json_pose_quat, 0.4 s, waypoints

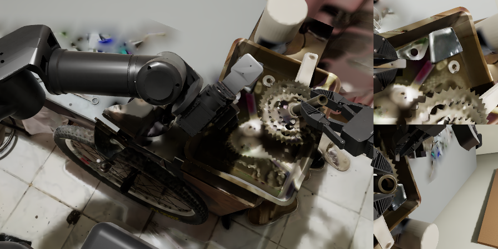R 581 -226 958, 34 84 -41, 93 -37 1, 29. L 538 -70 850, 48 -14 -87, -36 -93 -5, 14. Camera 233 -100 1569, 28 13 -95, 46 -89 1
{"right": {"position": [0.581, -0.226, 0.958], "rotation": [0.300, -0.694, -0.474, -0.451], "gripper": 0.029}, "left": {"position": [0.538, -0.070, 0.850], "rotation": [0.022, 0.948, -0.186, 0.258], "gripper": 0.014}}

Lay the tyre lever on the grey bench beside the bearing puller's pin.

{"right": {"gripper": 0.000}, "left": {"position": [0.563, 0.087, 0.878], "rotation": [0.058, 0.916, -0.300, 0.258], "gripper": 0.000}}
